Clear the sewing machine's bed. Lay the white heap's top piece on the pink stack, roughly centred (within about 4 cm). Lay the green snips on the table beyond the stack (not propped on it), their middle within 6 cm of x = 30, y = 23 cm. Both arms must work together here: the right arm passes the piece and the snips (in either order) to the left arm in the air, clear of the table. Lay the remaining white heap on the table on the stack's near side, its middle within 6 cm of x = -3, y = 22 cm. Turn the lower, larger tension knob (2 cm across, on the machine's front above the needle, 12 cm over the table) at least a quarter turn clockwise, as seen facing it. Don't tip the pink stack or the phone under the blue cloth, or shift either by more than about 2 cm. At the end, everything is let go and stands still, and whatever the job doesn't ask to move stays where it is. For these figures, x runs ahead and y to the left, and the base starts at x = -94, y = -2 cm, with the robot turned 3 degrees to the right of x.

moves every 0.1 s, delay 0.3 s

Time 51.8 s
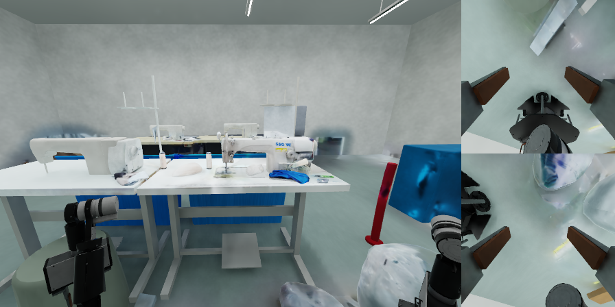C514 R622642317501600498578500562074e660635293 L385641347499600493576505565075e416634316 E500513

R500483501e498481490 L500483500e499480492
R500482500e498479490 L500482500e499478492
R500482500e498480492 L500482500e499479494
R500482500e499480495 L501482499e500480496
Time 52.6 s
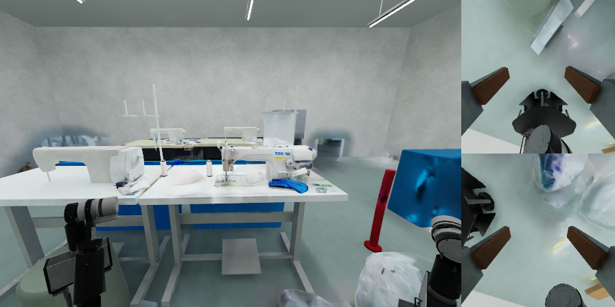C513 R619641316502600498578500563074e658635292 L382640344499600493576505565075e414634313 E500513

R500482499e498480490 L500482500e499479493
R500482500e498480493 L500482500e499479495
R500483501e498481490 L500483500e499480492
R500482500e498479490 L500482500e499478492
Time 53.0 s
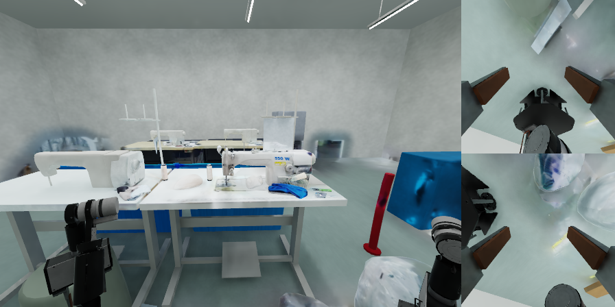C514 R620644316501600498578500563074e659638292 L384643344499600493576505565075e415636313 E500513

R500482500e498480492 L500482500e500479494
R500482500e499481495 L501482499e500480496
R500483501e498481492 L501483500e499481493
R500481500e498480492 L500482500e499479493
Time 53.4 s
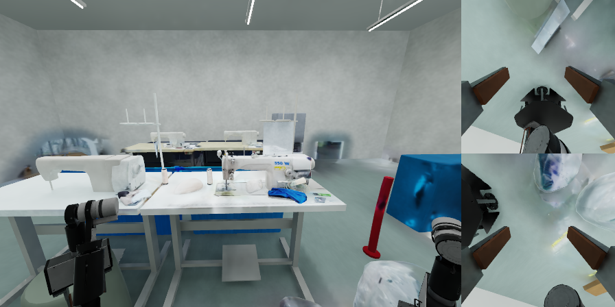C513 R621641320501600498577500563074e659635296 L383640347499600493575505566075e415633315 E500513

R500482500e499480494 L500482500e499480495
R500483500e498481490 L500483500e499480493
R500482499e498480490 L500482500e499479493
R500482500e499480493 L500482500e499480495
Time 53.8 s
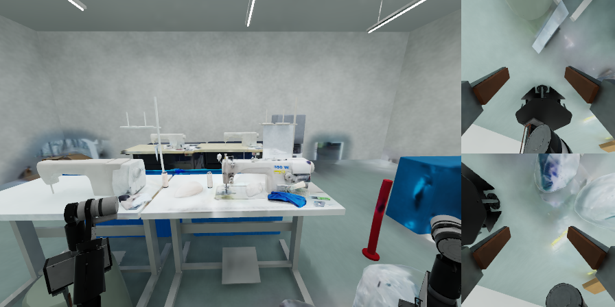C514 R620644318501600498578500563074e659638294 L383643346499600493576505565075e415637315 E500513

R500483501e498481490 L500483500e499480492
R500482500e498480490 L501482500e500478492
R500482500e498480492 L501482500e500479494
R500482500e499481495 L500482499e499480496
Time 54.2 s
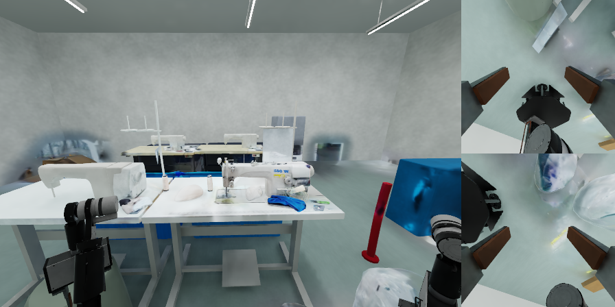C514 R621643316502600498578500562074e660637293 L385642346499600493576505565075e416636315 E500513

R500483501e498481492 L500483500e499481494
R500482500e498480491 L500482500e499479493
R500483500e498480488 L500483501e499479491
R500482500e498479488 L501482500e499478491
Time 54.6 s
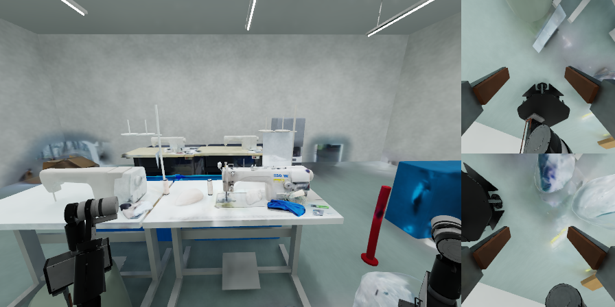C514 R621645318501600498578500563074e660639294 L384644345499600493576505565075e416638315 E500513

R500482500e498480490 L501482499e499479492
R500482500e498480493 L500482499e499480495
R500482500e499481496 L500482500e500480497
R500483500e498481493 L500483501e500480494
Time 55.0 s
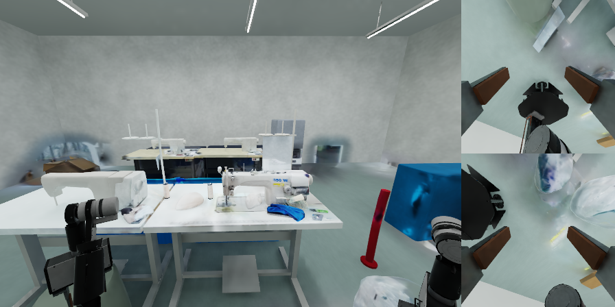C514 R620640316502600498578500562074e658634292 L383639346499600493576505565075e414632315 E500513

R500482500e498480492 L500482500e499479494
R500482500e499481495 L500482499e499481496
R500489501e498487492 L500489500e499487493
R500495500e498493492 L500495500e499492493
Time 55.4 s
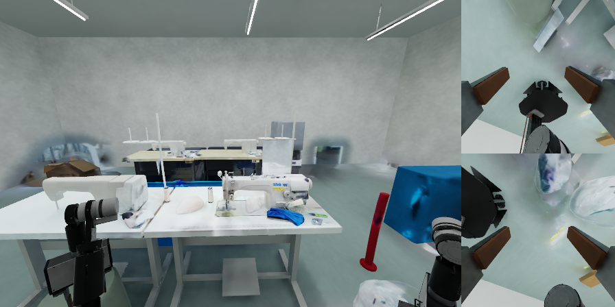C513 R621645318501600498578500562074e659639293 L384643348499600493576505565075e416638316 E500513

Re498497492 Le500497493
Re498497492 Le500497493
Re498497492 Le499497493
Re498497492 Le499497493
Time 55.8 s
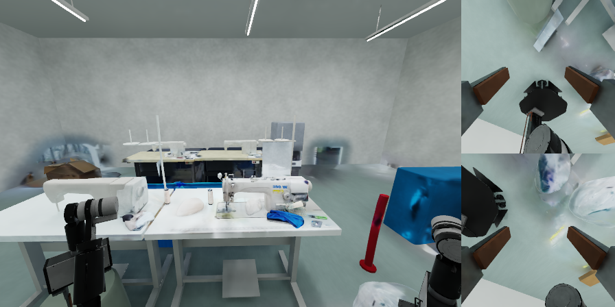C514 R627648319501600498578500563074e665642295 L390647347499600493576505565075e421640316 E500518

Re498497492 Le499497493
Re498497492 Le499497493
Re498497492 Le499497493
Re498497492 Le499497493
E500619
E500619
E500577
E500521
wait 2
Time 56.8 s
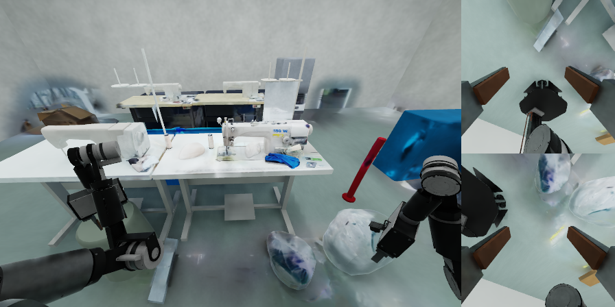C533 R624642314501600498578500563074e662636290 L386641341499600493576505565075e418635310 E500534

R503496511500498503500 L502498508502505500500
R506493523500497506500 L504495516504510500500
R513489537501495510500e529478497 L507492525506517500500
R518487548501493513500e532474497 L508491533507522501500
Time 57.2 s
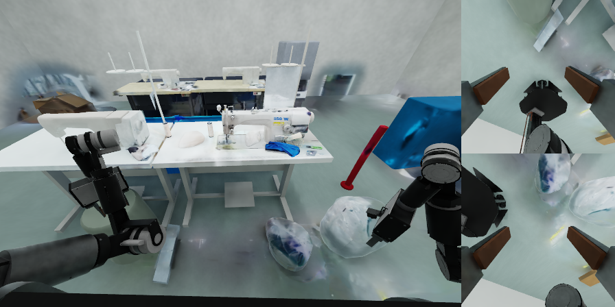C538 R621640315499600498577502564074e662633289 L384639344499600494578504563075e415632312 E500537

R525486549502494513500 L508490535508522501500
R527487548504494512500 L509489535508522501500
R531489545506494511500 L512489533508523501500
R534490543507495511500 L514489532507523500500
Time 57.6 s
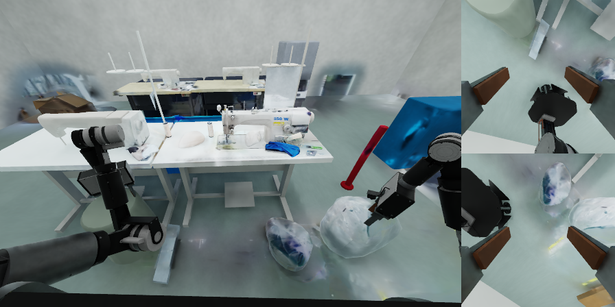C538 R628635334482598500569513571074e671625288 L388636357498600506593500537075e415630314 E500537

R538491541508495510500 L518489530506523500500
R541492539509495509500 L522488528507523500500
R544495536510496508500 L523488527507523500500e488496507
R546497533511496508500e507491499 L523488527507523500500e484496508
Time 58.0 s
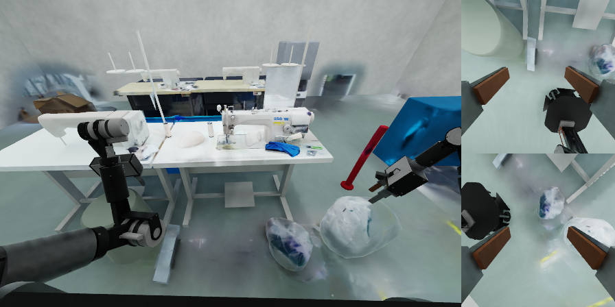C538 R643631353466594508560515579074e678619287 L394631370502599516600498503075e413627317 E500537

R548500529511496507486e506492499 L524489523506523501500
R548502527512496506486 L527489520505523500500
R539502520510497504483 L530489517505523499500
R529502513507498502487 L532489514505523499500e489494507
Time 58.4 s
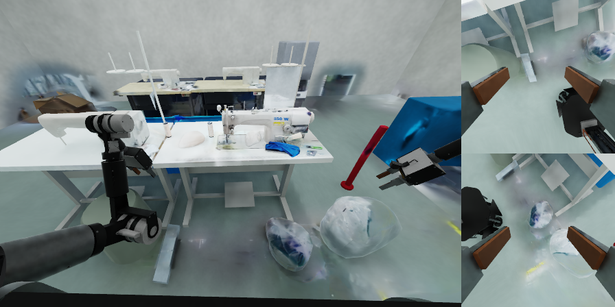C538 R663631367454587521552507585066e682614286 L405627381509596525595499467075e410625320 E500537

R515501507503499501495 L533490513505524499500e486495507
R503499502 L532491512505524500500
L534491506504523499500
L535492501503523497500
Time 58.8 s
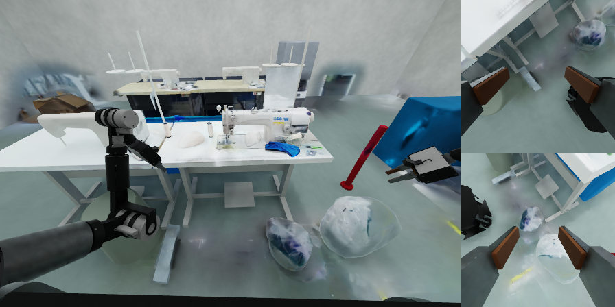C538 R677632373450582528550500587051e684611285 L419622388521594526577501436075e409622323 E500537

Re495503504 L536492499503524497500e490493506
Re494504504 L537492498503524497500e487492507
L535494494502523497500
L535494490501523496500
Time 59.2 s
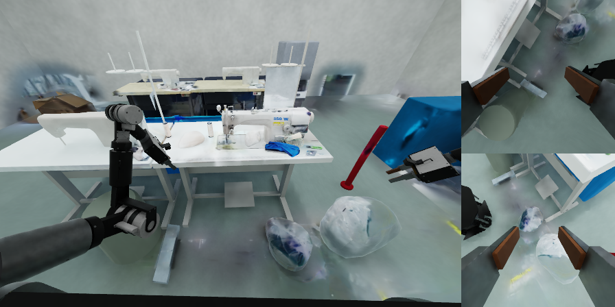C538 R677631373451582528550500587051e684611286 L435619389533592522549503413075e408619325 E500537

L535494485501524495500
L535494482500524495500e495494505
L534494479499523494494e492494505
L531494477499522494494
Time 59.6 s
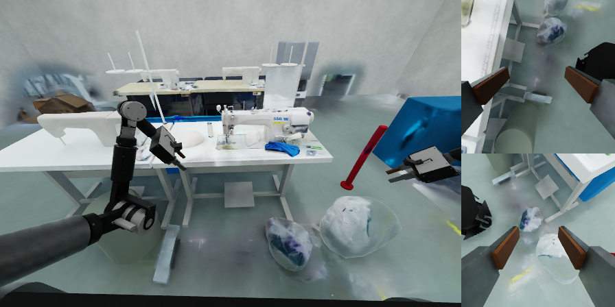C538 R676631374450582528549500587050e683611287 L450617384544589510515503401075e407616327 E500537

L531493473498522492485
L529491469497522491486e501496502
Re495503504 L522493475497517493488e493496503
Re494503504 L515496483498512495492
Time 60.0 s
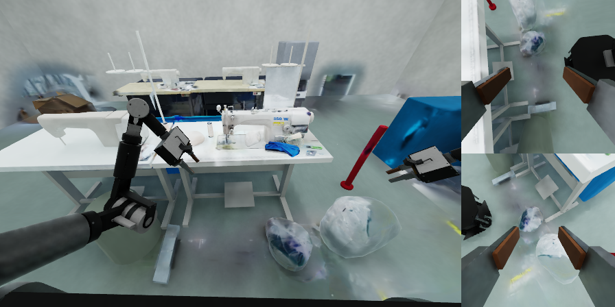C538 R676631374450582528549500587050e683611287 L464614373553584490480501402062e407614328 E500537

L508497492499506497500
L502499498e497498501
hold
hold
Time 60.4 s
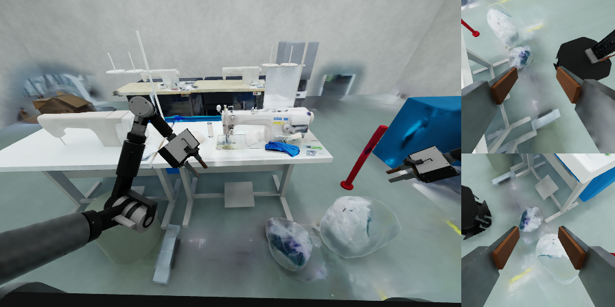C538 R676631374450582528549500587050e682612288 L471612365557579477463500407052e408613328 E500537

hold
hold
hold
B505502500
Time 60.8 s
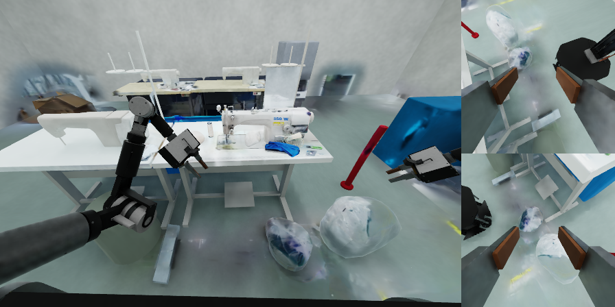C538 R676631374450582528549500587050e682612288 L471612365557579477462500407051e407613329 E500537

B510503500
B514505499
B518506499
B519507499
B520507499
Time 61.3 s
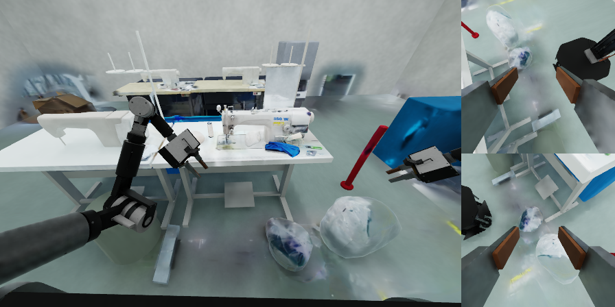C538 R676631374450582528549500587050e681612289 L471612366557579477462500407051e407613330 E500537

B520507499
B520507499
B520507498
B519507498
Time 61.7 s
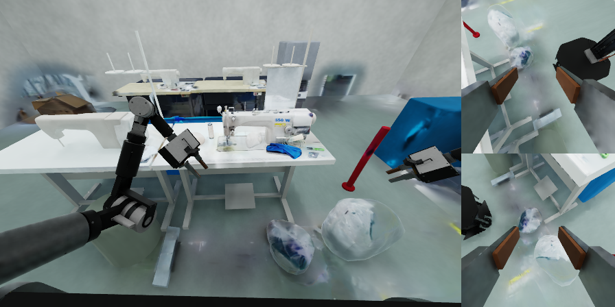C537 R677633376450582527548500588050e684614290 L472614363557579478464500407051e408615326 E500537

B519507499
B519507499
B520507499
B520508499
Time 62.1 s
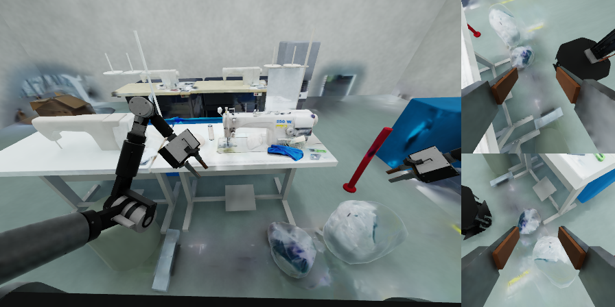C537 R674632373450582528550500587050e679613287 L469613365557579477462500408051e404614329 E500537

B520508498
B520508498
B520507498
B520507499
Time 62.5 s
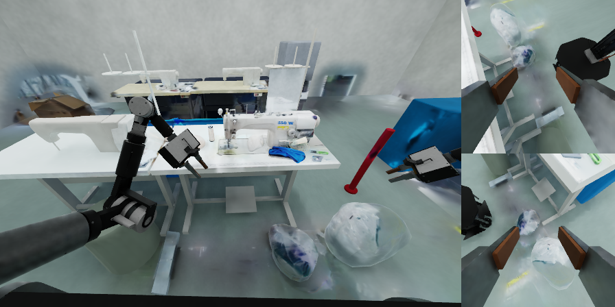C537 R673631375450582528549500587050e679611290 L468611365557579477463500407051e404612328 E500537

B520507499
B519507499
B519507498
B519507498
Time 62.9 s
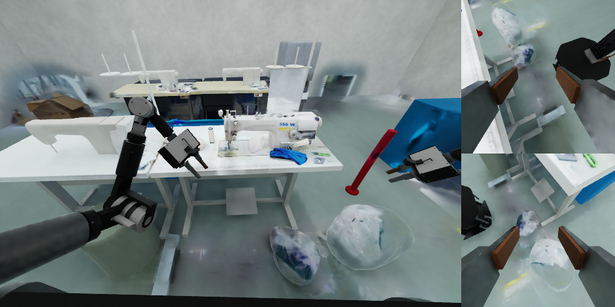C538 R679629374450582528549500587050e685610288 L474610364557579477463500407051e410611327 E500537

B519507498
B520507499
B520507499
B520507499
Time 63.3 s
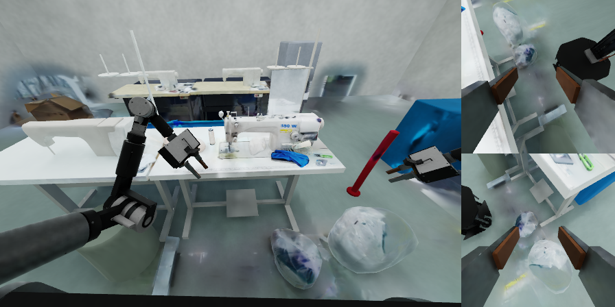C538 R675636372451582529550500586050e680617286 L470617365557579476461500408051e406618330 E500537

B520507498
B520507498
B519507499
B519508499
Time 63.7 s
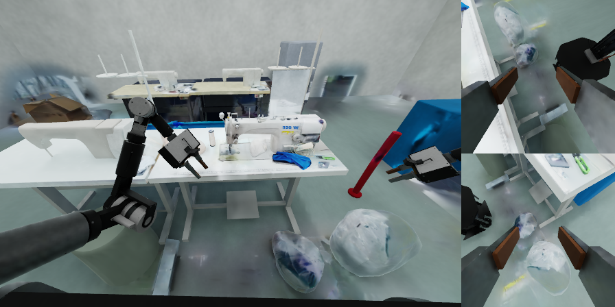C538 R672629375451582529550500586050e677610290 L467610369557579476461500408051e402611333 E500537

B519508499
B519508498
B520507498
B520507499
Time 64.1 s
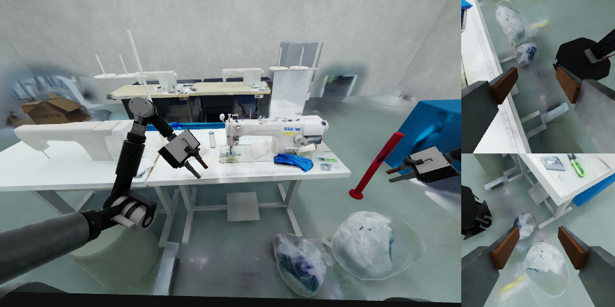C536 R675625376450582528549500587050e680606290 L470606368557579477462500407051e406607331 E500537

B520507499
B520507499
B520507498
B520507498
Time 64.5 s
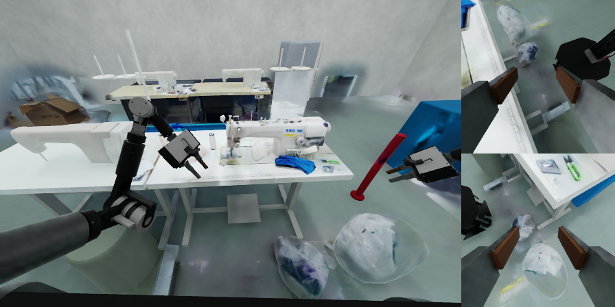C537 R676634379450582528549500587050e682615293 L471615369557579477463500407051e407616333 E500537

B520507498
B519507499
B519507499
B519507499
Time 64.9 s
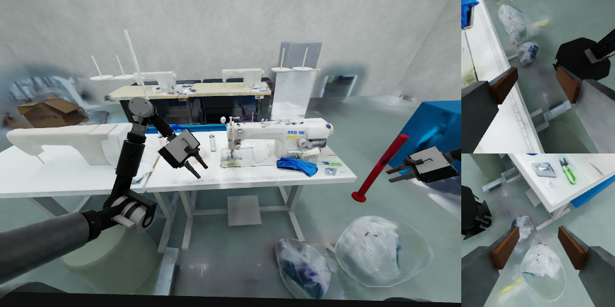C537 R676631374450582528549500587050e681611289 L471611366557579477462500407051e406612330 E500537

B519507499
B520508498
B520508498
B520508499
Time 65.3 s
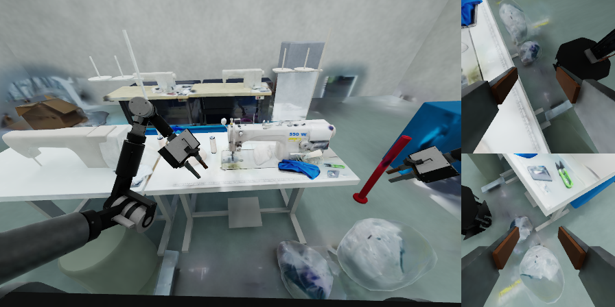C538 R674634374450582528549500587050e679615289 L469615365557579477463500407051e405616328 E500537

B520507499
B520507499
B520507499
B520507498
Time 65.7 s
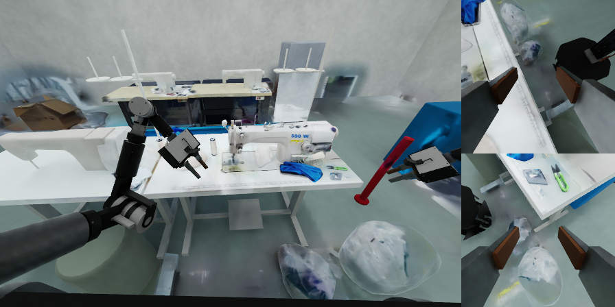C537 R675634376450582527548500588050e682615291 L470615364557579478464500407051e406615327 E500537

B519507498
B519507498
B519507499
B519507499
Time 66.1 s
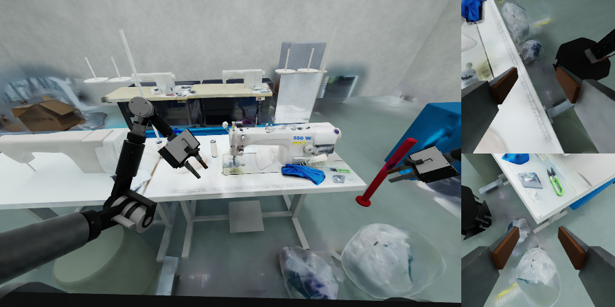C537 R676628380450582528548500588050e682609294 L471609369557579477463500407051e407610332 E500537

B520507499
B520507498
B520507498
B520508498
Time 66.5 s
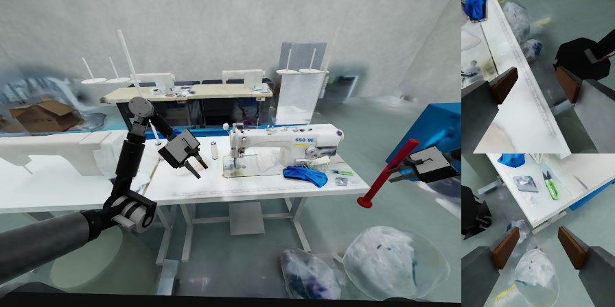C537 R673631378450582527547500588050e681612293 L468612364558579478465500406051e405613326 E500537

B520508499
B519508499
B519507499
B519507499
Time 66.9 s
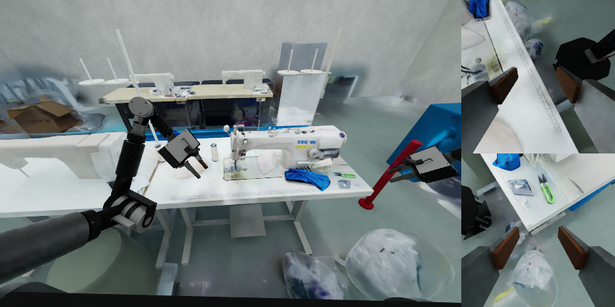C537 R675628376450582528550500587050e680609290 L470608368557579477462500407051e406609331 E500537

B520507498
B520507498
B520507498
B520507499
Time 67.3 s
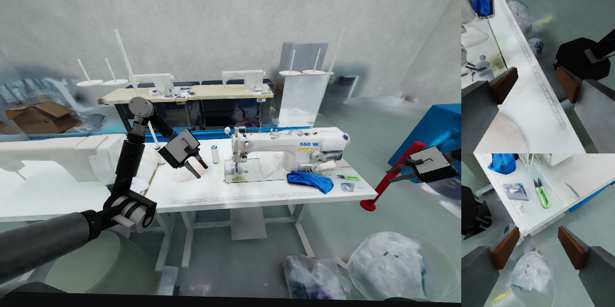C538 R673633375450582528549500587050e679614289 L468614365557579477463500407051e404615328 E500537

B519507499
B519507499
B519507499
B520507498
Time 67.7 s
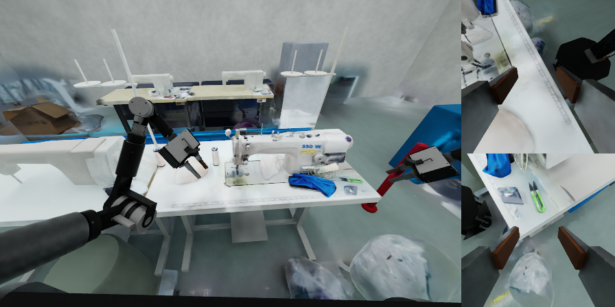C537 R676628377450582528549500587050e681609291 L471609368557579477463500407051e407610331 E500537

B520508498
B520508498
B520508498
B515506499
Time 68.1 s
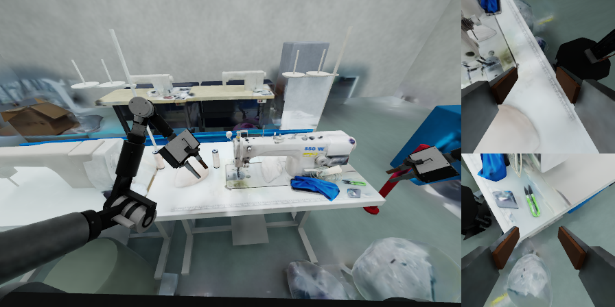C538 R677634375450582528549500587050e683615290 L472615366557579477463500407051e408616330 E500537

B510504500
B506502500
hold
hold
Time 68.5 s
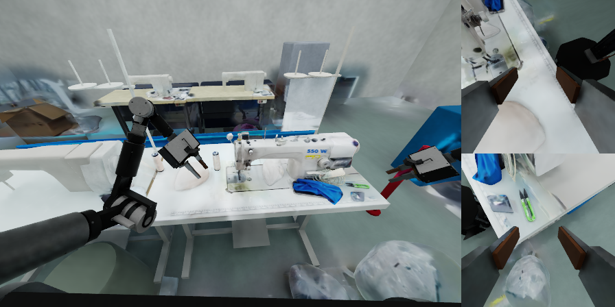C537 R677634375450582528549500587050e683615289 L472615365557579477463500407051e408616328 E500537

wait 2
R493504500500496500500
R486509500500493500500
R477515501500488500500
R470520501500484500500
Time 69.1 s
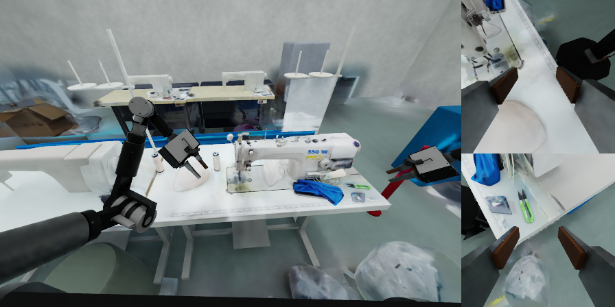C537 R676635374449582527546500589050e682615289 L472615364557579477463500407051e408616327 E500537

R472521502500486500495
R476522503500489500495
R484517502500493500500
R491512501500496500500
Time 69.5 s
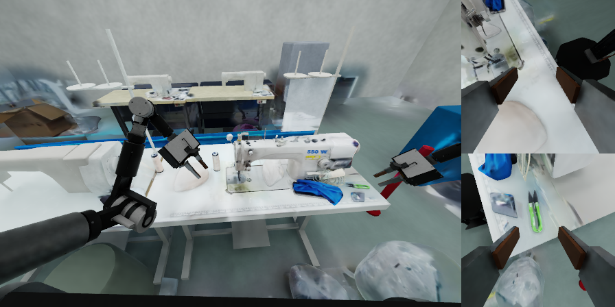C537 R665643375445582516528500596048e678617293 L472615364557579477463500407051e408616327 E500537

R496506501
R499502500e495502503
Re496502502
hold
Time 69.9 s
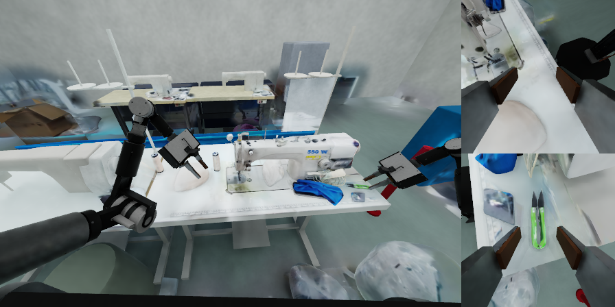C537 R660648376444582512521500598046e675619294 L472615364557579477463500407051e408616327 E500537

hold
hold
hold
hold
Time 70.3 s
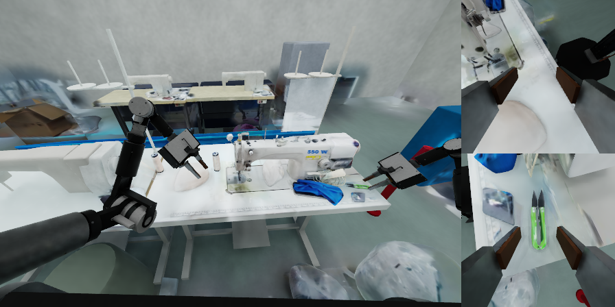C537 R660649376444582512521500598046e674620295 L472615364557579477463500407051e408616327 E500537

R499500500
R498501501
R498502501
R498502500
R498501500
R499501500
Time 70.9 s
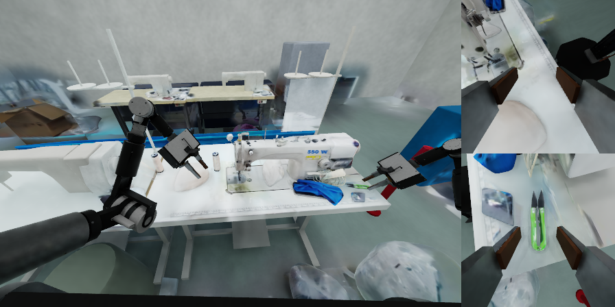C537 R660649376444582512521499598046e674620295 L472615364557579477463500407051e408616327 E500537

R499502500
R498502501
R498501501
R498501500
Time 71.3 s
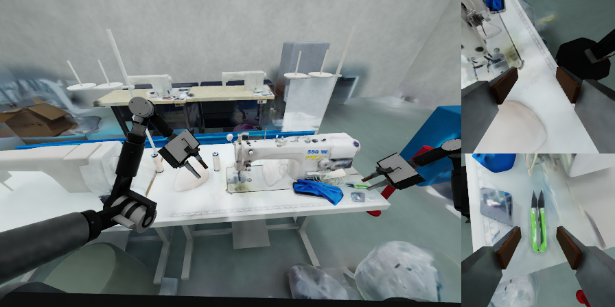C537 R660650376444582512521500598046e674620295 L472615364557579477463500407051e408616327 E500537

R498502500e494503502
R498502500e494503503
R498501501
R500502500
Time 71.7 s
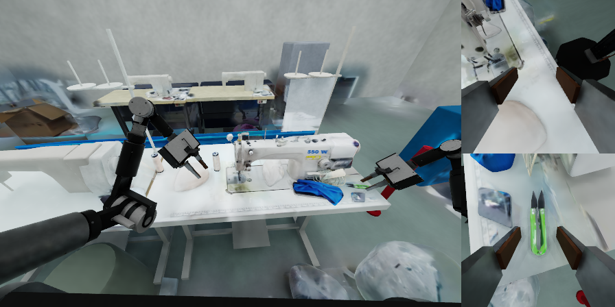C537 R659650376444582512521500598046e673621295 L472615364557579477463500407051e408616327 E500537

R500502500
hold
R500501500
R500502500
